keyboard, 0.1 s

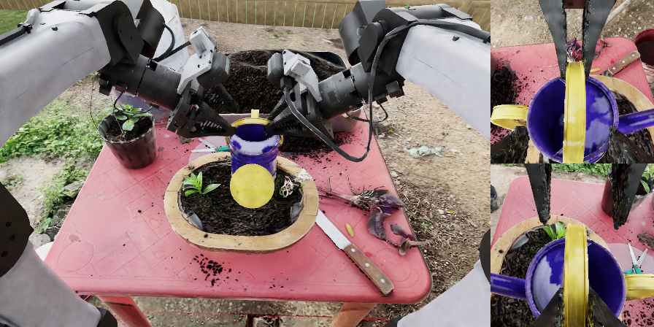R 41 312 378, -81 58 10, 4 -13 99, 16. L -28 300 384, 85 53 2, -5 12 -99, 54. Camera 574, -1 73 68, 100 1 0

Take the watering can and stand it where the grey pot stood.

R> x16 L> d2 f1
